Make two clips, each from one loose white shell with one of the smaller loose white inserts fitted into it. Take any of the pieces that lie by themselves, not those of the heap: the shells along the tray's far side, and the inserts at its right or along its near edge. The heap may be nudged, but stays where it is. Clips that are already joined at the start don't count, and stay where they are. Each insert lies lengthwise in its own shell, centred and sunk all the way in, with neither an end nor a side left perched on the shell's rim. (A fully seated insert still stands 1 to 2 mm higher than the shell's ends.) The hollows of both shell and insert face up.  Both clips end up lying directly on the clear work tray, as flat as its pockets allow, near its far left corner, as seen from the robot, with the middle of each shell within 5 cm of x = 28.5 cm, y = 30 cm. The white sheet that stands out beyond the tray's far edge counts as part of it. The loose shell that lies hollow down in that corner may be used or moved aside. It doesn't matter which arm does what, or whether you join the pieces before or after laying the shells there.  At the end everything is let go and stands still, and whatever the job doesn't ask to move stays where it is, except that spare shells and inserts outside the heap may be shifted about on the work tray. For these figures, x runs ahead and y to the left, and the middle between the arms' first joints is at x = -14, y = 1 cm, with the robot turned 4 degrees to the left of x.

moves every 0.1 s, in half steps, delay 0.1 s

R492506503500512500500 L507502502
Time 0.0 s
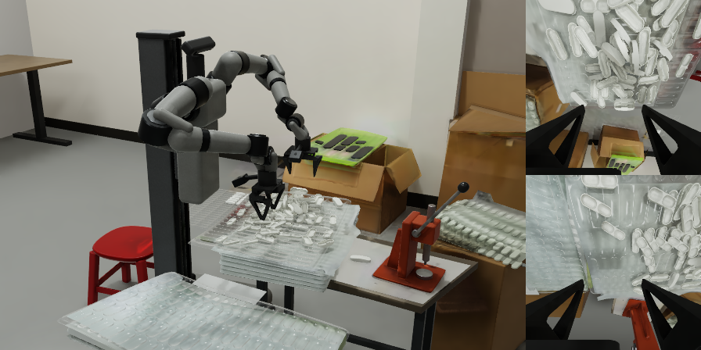C521 R505678633502600498537501593089e430599598 L536678722502600501406501533089e502590790

R486510507499526498500 L511504502
R481512513500534500500 L518504504500498500500
R483512511498536501500 L518504502500496500500
R486510507498538501500 L518508502499494503500e509492488
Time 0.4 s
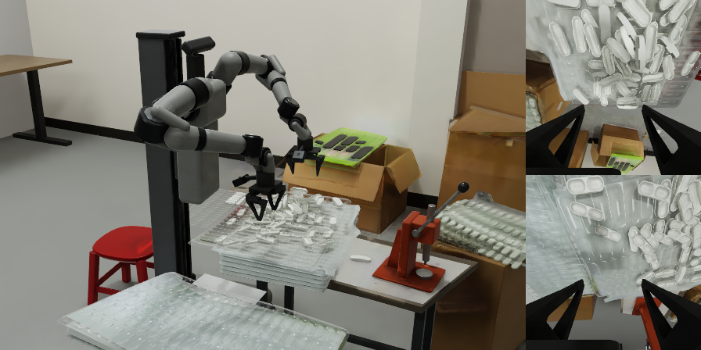C521 R504679634504600497556501583089e427597598 L540678723504600502405503531089e503590789

R482510509498538501500 L518510502499492503500e510492488
R481510507498538501500e493476509 L530506502499492498491
R481510507498538501500e497476510 L535504496497492497491
R499498498495538498500 L532510501497488499488
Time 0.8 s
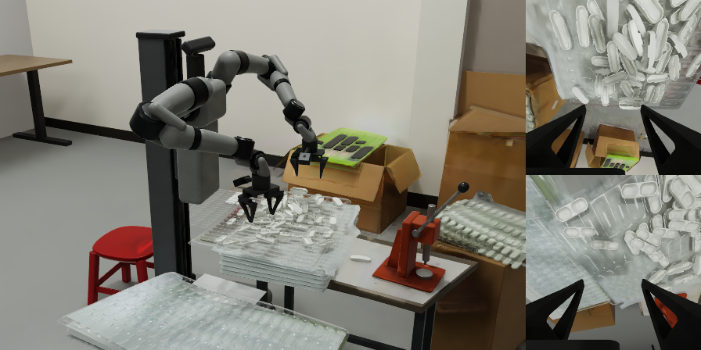C521 R498684636499600496577503564089e426594599 L545680724502600502403501525080e505590788

R509494497494538494500 L529514504498486501494
R490504512499538498500 L527516503498486501490
R487508511498538501500 L529514502499486498494
R486510507498538501500e510496505 L527514503500486500490
